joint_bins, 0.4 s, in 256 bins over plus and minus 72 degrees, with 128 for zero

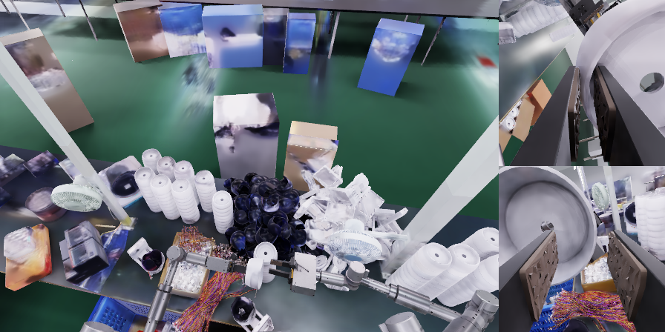R joints 114 -48 -127 -119 -10 -15 86, 315 -92 399, 23 97 0, 94 -22 -27, 34. L joints 68 122 -92 -92 -81 87 5, 312 -1 367, -24 -97 0, -36 9 93, 8. Camera -66 -12 1433, 66 0 -75, -2 -100 -2

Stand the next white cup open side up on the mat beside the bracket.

151 125 114 134 126 132 137 89 128 128 128 128 128 128 128 0
